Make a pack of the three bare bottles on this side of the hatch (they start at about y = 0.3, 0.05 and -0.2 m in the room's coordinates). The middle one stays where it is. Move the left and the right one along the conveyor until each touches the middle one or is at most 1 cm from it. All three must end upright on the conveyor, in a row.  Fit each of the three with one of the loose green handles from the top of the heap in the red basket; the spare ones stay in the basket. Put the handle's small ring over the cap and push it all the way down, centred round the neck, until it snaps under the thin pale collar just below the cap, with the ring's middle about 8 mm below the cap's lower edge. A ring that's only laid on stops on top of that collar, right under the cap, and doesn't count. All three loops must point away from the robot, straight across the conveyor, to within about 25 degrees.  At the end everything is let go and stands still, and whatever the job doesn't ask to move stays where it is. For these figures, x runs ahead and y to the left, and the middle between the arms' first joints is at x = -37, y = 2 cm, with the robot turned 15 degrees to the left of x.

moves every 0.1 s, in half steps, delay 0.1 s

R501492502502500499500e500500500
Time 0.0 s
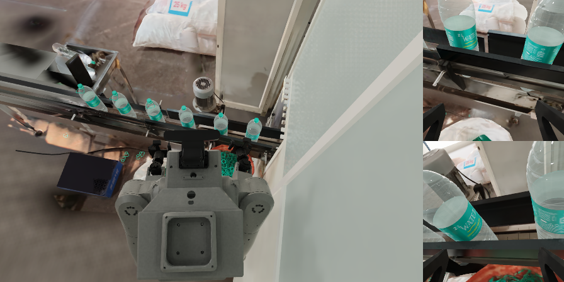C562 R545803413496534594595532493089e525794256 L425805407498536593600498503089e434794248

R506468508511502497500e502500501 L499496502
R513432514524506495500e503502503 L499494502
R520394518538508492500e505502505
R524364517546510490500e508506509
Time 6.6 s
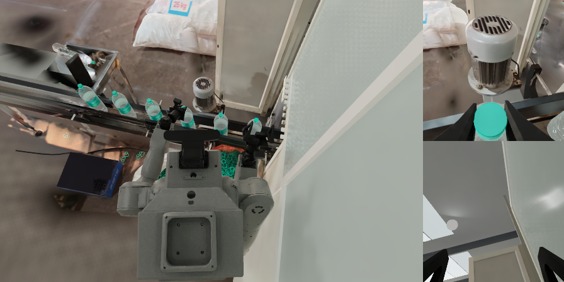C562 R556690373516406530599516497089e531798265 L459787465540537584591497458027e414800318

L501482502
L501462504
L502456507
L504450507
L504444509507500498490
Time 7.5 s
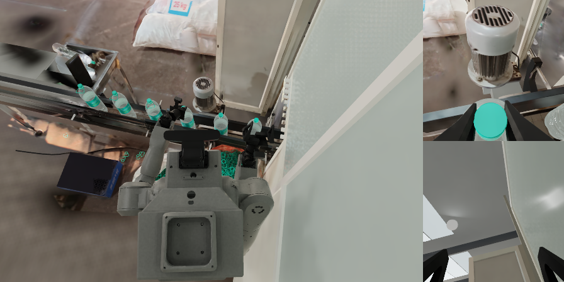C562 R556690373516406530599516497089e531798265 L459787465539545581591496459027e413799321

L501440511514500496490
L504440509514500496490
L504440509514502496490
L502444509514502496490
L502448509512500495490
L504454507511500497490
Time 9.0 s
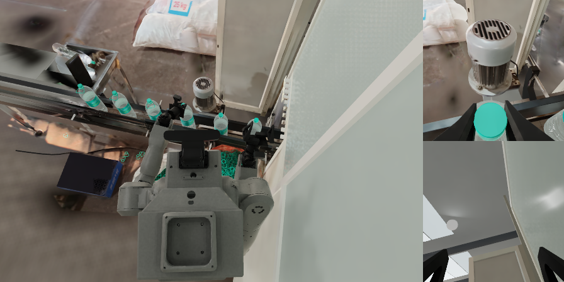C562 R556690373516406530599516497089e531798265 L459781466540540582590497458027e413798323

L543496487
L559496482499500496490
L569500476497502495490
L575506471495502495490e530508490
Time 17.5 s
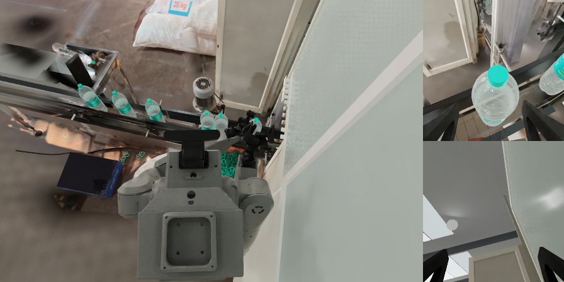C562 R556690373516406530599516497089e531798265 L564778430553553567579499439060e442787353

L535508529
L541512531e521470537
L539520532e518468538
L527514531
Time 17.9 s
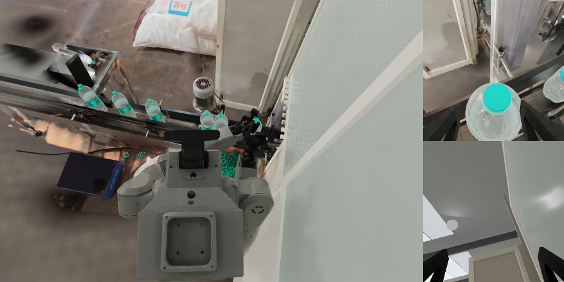C562 R556690373516406530599516497089e531798265 L569782436553552567579499438058e445783358

L513500520501498498460
L509496505500500500460
L505496497500500500460
L502496501500500500473
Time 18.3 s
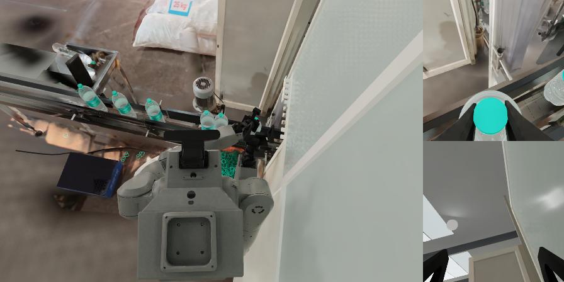C562 R556690373516406530599516497089e531798265 L573785439553553566578499438027e447780361

L500498500500500500474
L500496500500500500474
L501478504
L502460507
L504452507e501478527
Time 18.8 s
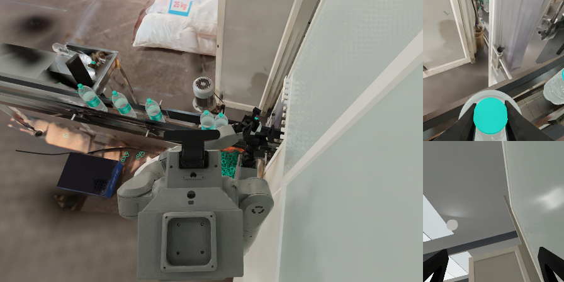C562 R556690373516406530599516497089e531798265 L573785439553555565578498438027e447780361

L505444510505500497490e497474532
L505438512507500496490
L504432516509498492490
L506432514510498493490
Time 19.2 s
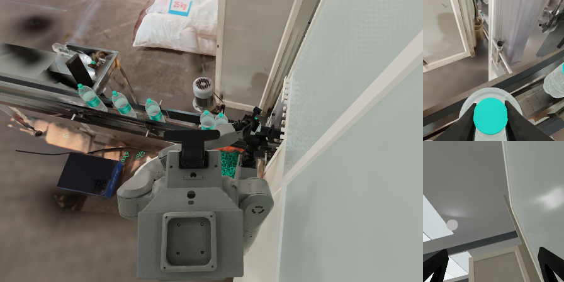C562 R556690373516406530599516497089e531798265 L572785439551559563578499437027e447778364

L508434515510498493490e500480521
L508434515511498491490e500480521
L508434515511498491490
L508434517512498489490
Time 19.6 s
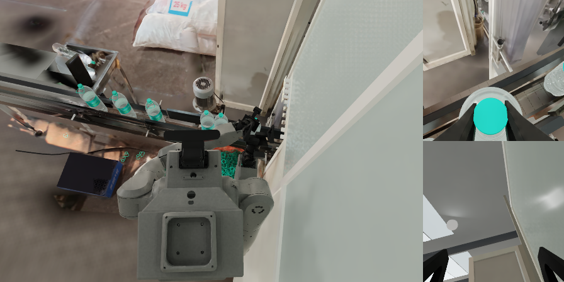C562 R556690373516406530599516497089e531798265 L572785438551560562578499437027e447777365

L510434515512498489490
L509438513511498491490
L510446509509498490490
L511456505507500491490
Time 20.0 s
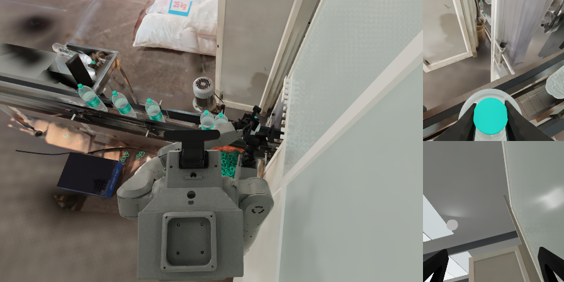C562 R556690373516406530599516497089e531798265 L571782440551558564578500438027e446777366

L510474501504502495490
L506488500
L502496501
L502498501
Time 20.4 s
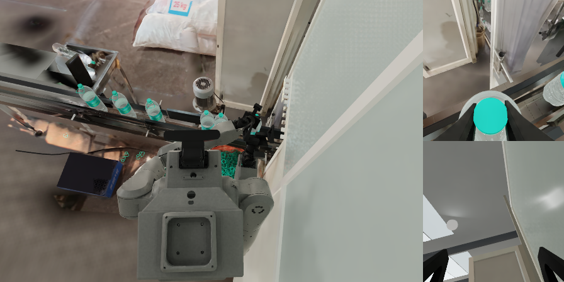C562 R556690373516406530599516497089e531798265 L573778441552555565578499438027e447776367

hold
L494500500
L487500501
L470502504
L454506510499498502490
L436512513498498506490e440494512
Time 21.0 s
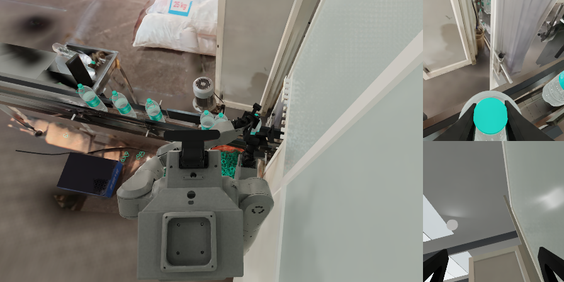C562 R556690373516406530599516497089e531798265 L571776440553554565578499437027e444776367

L428518513498498508490e432494512
L423518515500498508490
L422516517500498506490
L425512516
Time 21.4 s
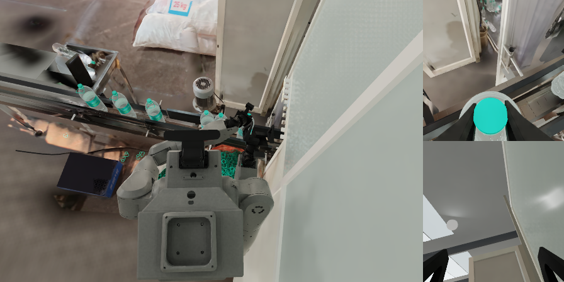C562 R556690373516406530599516497089e531798265 L559777442552555566578501437027e433775368

L425510514498498506490
L433512508498500506490
L440516506e440484508
L455518506e449480510
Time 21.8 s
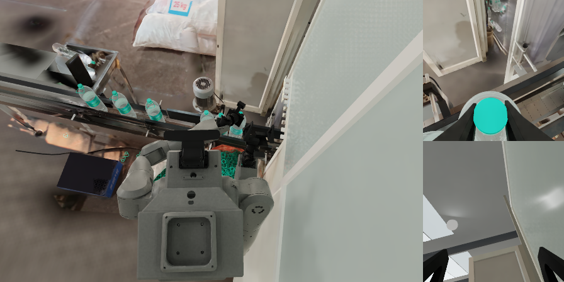C562 R556690373516406530599516497089e531798265 L547776444551554567578503438027e423775368

L464514508
L477516508
L483526510
L483538510498496506490
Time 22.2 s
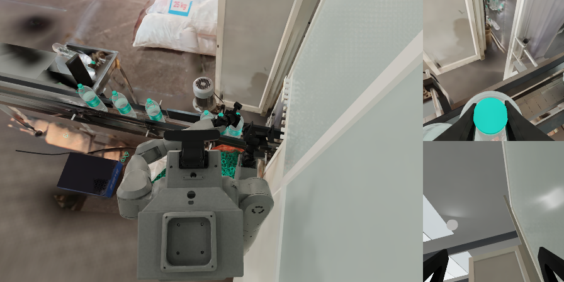C562 R556690373516406530599516497089e531798265 L544778443552555565577502437027e418773369

L483542510498496506490e484492504
L482536512e483490508
L480532513496496505490
L476524518
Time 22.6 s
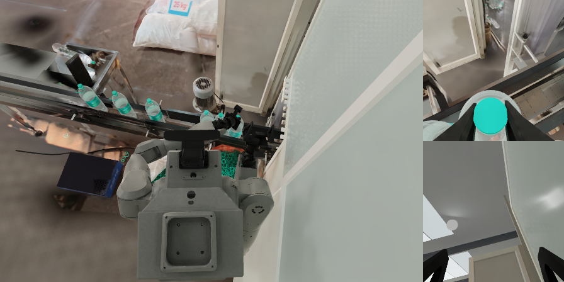C562 R556690373516406530599516497089e531798265 L545783442552555565577503436027e417772369

L479524515
L479524515
L480528513
L480530513
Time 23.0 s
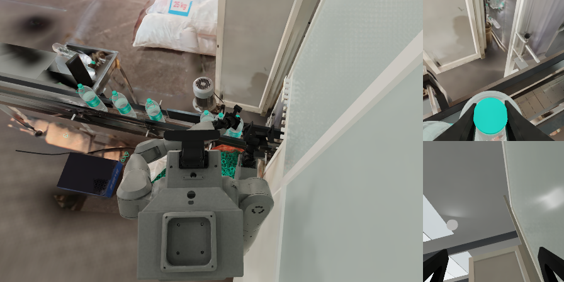C562 R556690373516406530599516497089e531798265 L545784443552555566578502437027e417772369

L480528511
L478526510499496504540e485494502
L478522510499496504540e485494502
L476526510496498507533
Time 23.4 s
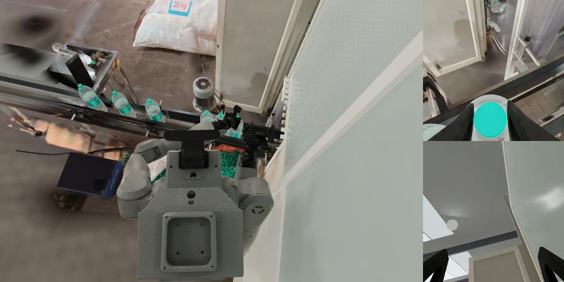C562 R556690373516406530599516497089e531798265 L546779445553549569578502438043e416771370

L471588492482500518512
L470624481477500521500
L471626479476500520500
L476584489484500512500
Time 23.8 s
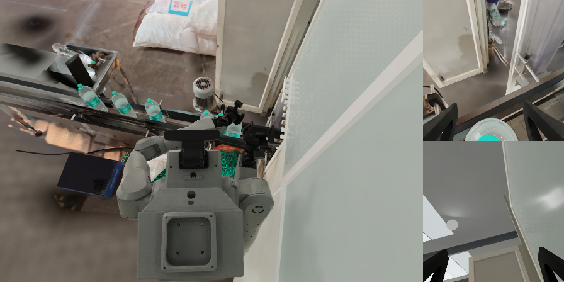C562 R556690373516406530599516497089e531798265 L546776446553548570578504438064e417769372

L483538501494500507500
L491514504
L498504501
L501504498
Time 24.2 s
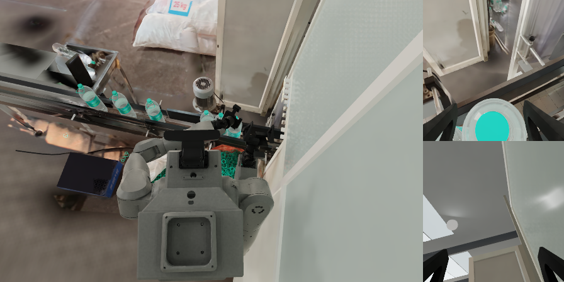C562 R556690373516406530599516497089e531798265 L543784445551553568579504438064e415771370

L501504498
hold
L483486479
L468468458
L459458447501502502500
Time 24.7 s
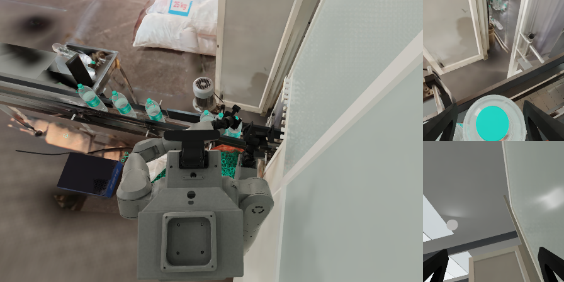C562 R556690373516406530599516497089e531798265 L542784444551554567578504438064e414771370

L460466445500504506500
L460472443502504509500
L475482464
L499514466504510514500
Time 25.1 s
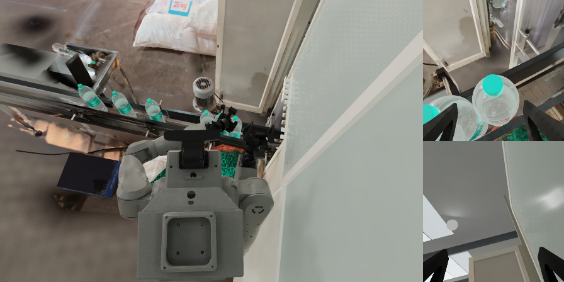C562 R556690373516406530599516497089e531798265 L534774433550555567576508436064e406770368

L515546461505518526500
L515536469503514520500e497472526
L507532483506512516500e489462530
L501536490512518522500
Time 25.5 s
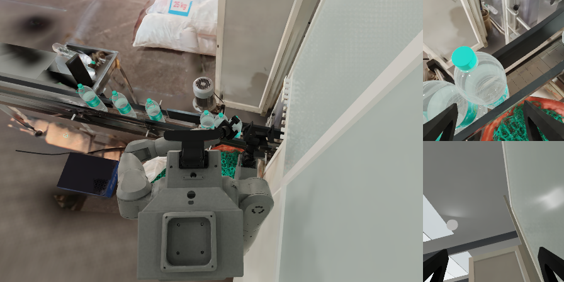C562 R556690373516406530599516497089e531798265 L536783424549562562567519429064e405768369

L499526498510512517500
L492536491506512516500
L492548483508520521500e486450534
L488562476509526527500e484436541
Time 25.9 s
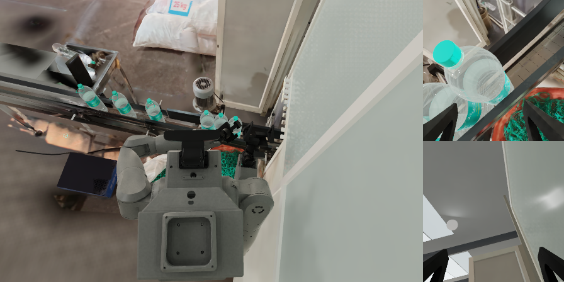C562 R556690373516406530599516497089e531798265 L536790421548564561556531423064e403761374

L485546487513528529500e488436540
L486532498518526526500
L487534494516526523500
L488542484512530522500
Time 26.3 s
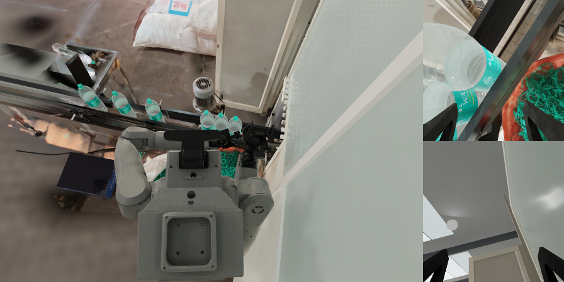C562 R556690373516406530599516497089e531798265 L534801417546568557536544418064e401752380

L490538485512530522500
L491526493515528521500e502472515
L498522491513530518500e504484509
L496530486513530518496
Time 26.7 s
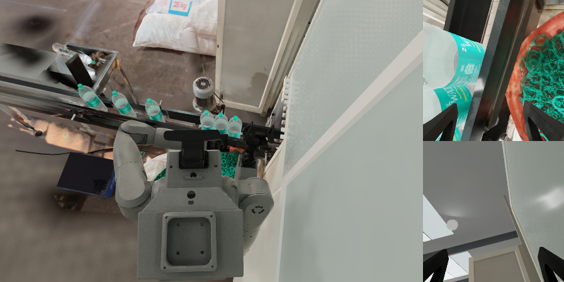C562 R556690373516406530599516497089e531798265 L530810414546571552506557418064e400743385

L492542479511530520500
L496530486513532518500e492522485
L497526489512530516500e490528483
L490536483509528519500
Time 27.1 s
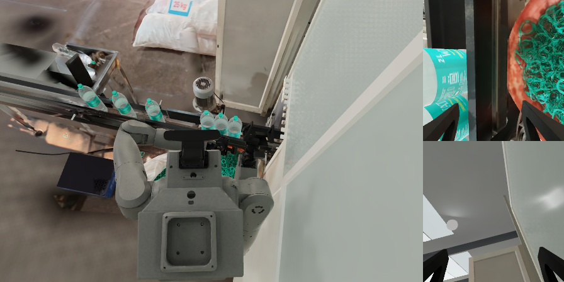C562 R556690373516406530599516497089e531798265 L530816411548573548481562424061e400743385

L483544479506528523500
L492532485508530521500e497518489
L497524489509530519500e499520489
L496528486505530520500
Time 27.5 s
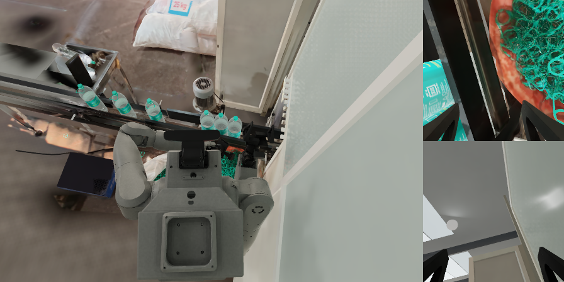C562 R556690373516406530599516497089e531798265 L527823408546578543453562437061e399746383

L494528484504530522500
L495524488504530524500e511510499
L501516490504530522500e515510500
L505516489502530521500
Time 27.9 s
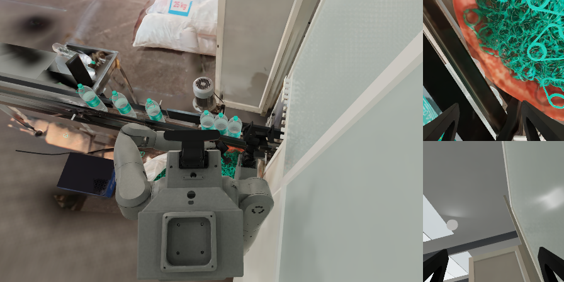C562 R556690373516406530599516497089e531798265 L524828406540585536431553450061e400747383

L501522484499530525500
L502520486497530526500e525504507
L505510497500530523500e526506505
L505512495498530522500
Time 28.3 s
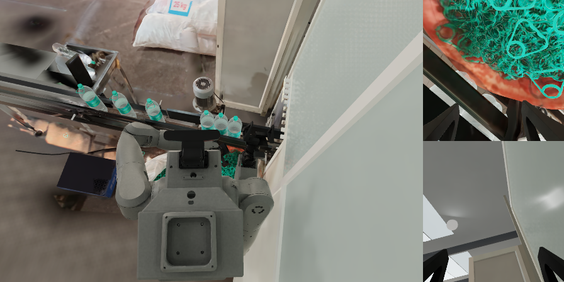C562 R556690373516406530599516497089e531798265 L523833403531591527415540464061e404747384

L500518485495530526500
L501516488493530525500e531514501
L507508498494530521500e528522496
L505516495492530521500
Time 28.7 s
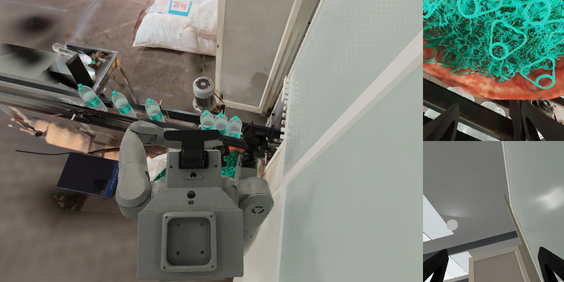C562 R556690373516406530599516497089e531798265 L522835402519596519404522482061e410746387

L499528483490532522500
L504524487490534520500e532528490
L507518498491534518500e528540483
L507532498493526510500
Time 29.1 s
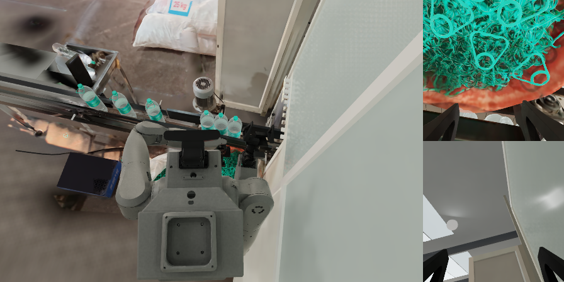C562 R556690373516406530599516497089e531798265 L522838402506599509400506507061e416749387

L499550483491522510500
L502540486492518506500e514548473
L508520494497512503500e506556464
L503522490
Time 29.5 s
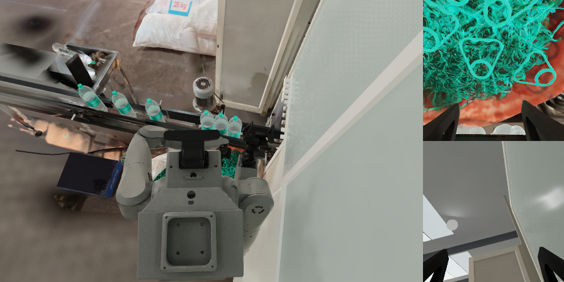C562 R556690373516406530599516497089e531798265 L523844402502600505402501521061e420755384

L497530482
L500524494e500546465
L502518499e499554458
L503524490
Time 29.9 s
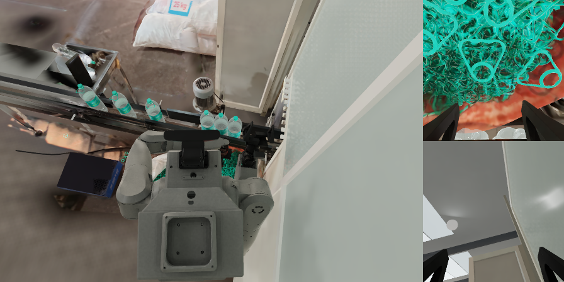C562 R556690373516406530599516497089e531798265 L524846403501600505402500522061e421762379

L493534481
L494520492e498540464
L501506498e499534468
L500508492
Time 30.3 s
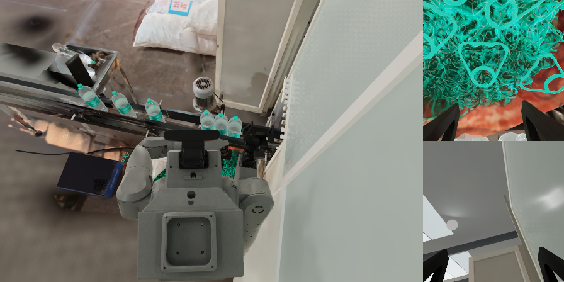C562 R556690373516406530599516497089e531798265 L523850402501600504403500523061e421768374

L494514484
L498506491
L499502496
hold
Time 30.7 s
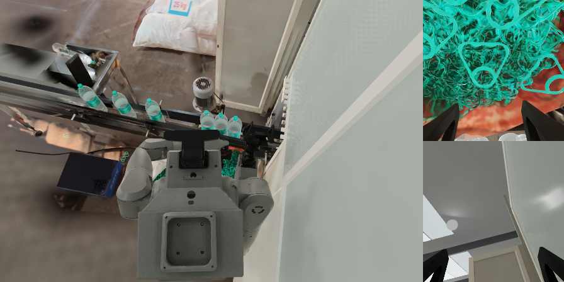C562 R556690373516406530599516497089e531798265 L523850402501600504403500522061e421770372

hold
L505522491
L508540488498502499500
L509546484e516536465
L510526486e512536464
L513524485499502498500
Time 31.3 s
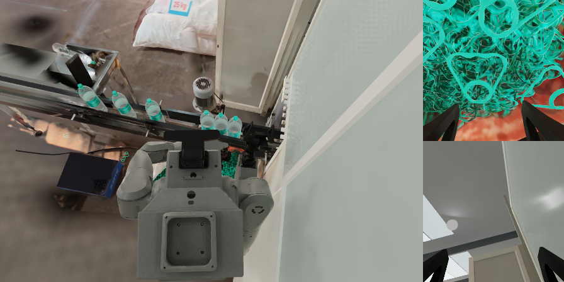C562 R556690373516406530599516497089e531798265 L522857401500600504403500522061e422774369

L508528488500506500500
L509524498
L506522502e513522477
L506520500e512526472
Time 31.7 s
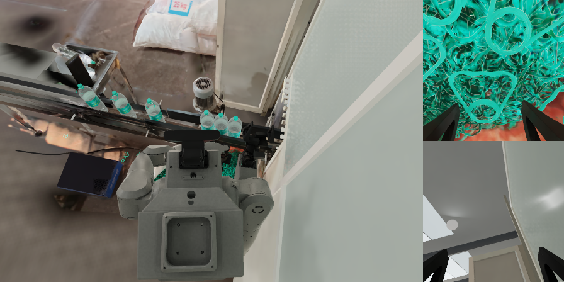C562 R556690373516406530599516497089e531798265 L523862399500600503403500525061e424777365

L507526490
L504526487
L503524488
L504516485
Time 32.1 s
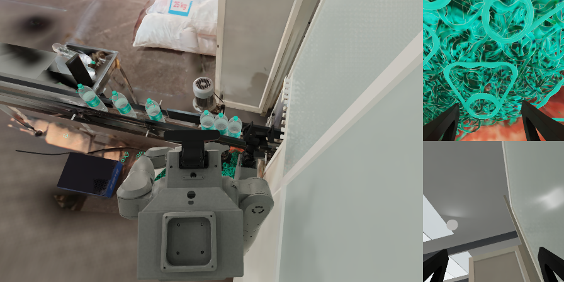C562 R556690373516406530599516497089e531798265 L524863401500600505403498526061e425779363

L504510485e500512485
L502504484e498510487
L503504482
L506502485499502498460
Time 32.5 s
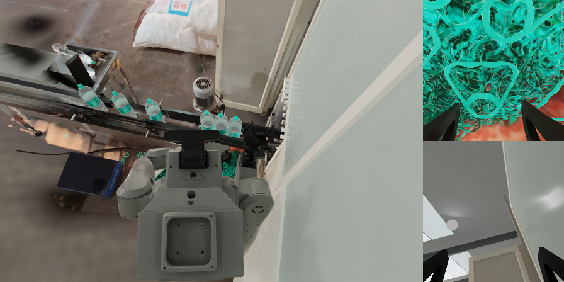C562 R556690373516406530599516497089e531798265 L524862401500600505403498526061e426780362

L504504487496502499460
L503506488498500499460
L503504490498500499460
L505504491499500498460
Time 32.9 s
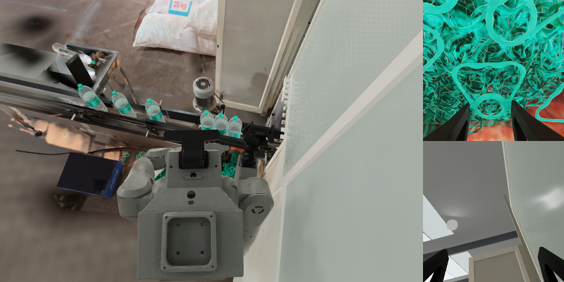C562 R556690373516406530599516497089e531798265 L524862400500600505403499526040e425780362

L503504490498500499460
L503504490
L503504490
L502504492
L502502492
L500500500
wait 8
L503472497
L501446496500498500490
L493410509508490500490
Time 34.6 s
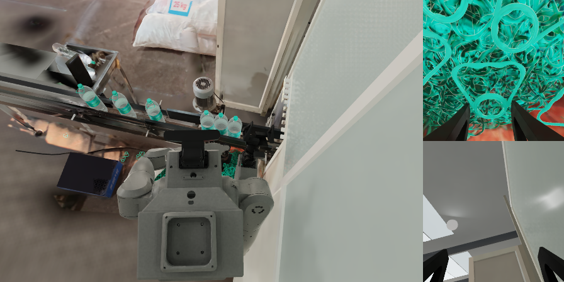C562 R556690373516406530599516497089e531798265 L525861397500600502403500526040e424780362

L490386520511480497490
L476382533514470494490
L465390542516464494490
L454398545516462496490
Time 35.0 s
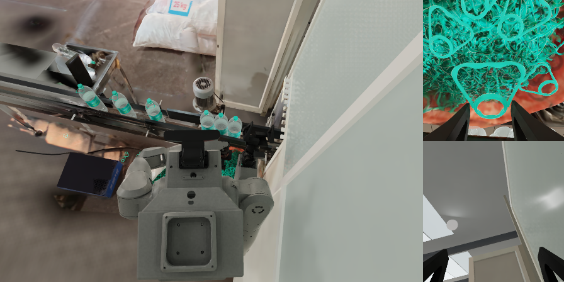C562 R556690373516406530599516497089e531798265 L523841398503600507401502510040e418778363

L452400544514462494490
L454398545515462492490
L454398545515462492490e449460527
L454398543515464492490e449452531
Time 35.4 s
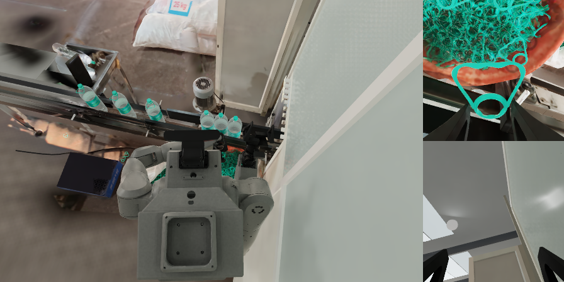C562 R556690373516406530599516497089e531798265 L515823404505599516402507483040e409776363

L452390551517464490490
L452390551515462490490
L452396544513464489490e455452525
L454398543514464487490e454442530
